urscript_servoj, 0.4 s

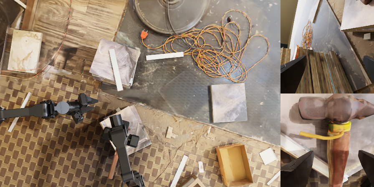R joints 54 94 67 -71 -5 31, 133 -94 89, -15 -6 -99, 39 -92 0, 64. L joints -45 32 22 -16 -1 69, 188 121 172, 64 -63 -44, -54 4 -84, 81. Camera 320 -73 1537, 4 3 -100, 63 -78 0
servoj([0.9451, 1.6382, 1.1650, -1.2369, -0.0875, 0.5452]) # right
rq_move(65) # right
servoj([-0.7841, 0.5567, 0.3804, -0.2748, -0.0104, 1.2066]) # left
rq_move(14) # left

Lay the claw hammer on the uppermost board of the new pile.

servoj([0.7703, 1.4617, 1.2059, -1.3038, -0.0633, 0.4201]) # right
rq_move(27) # right
rq_move(12) # left
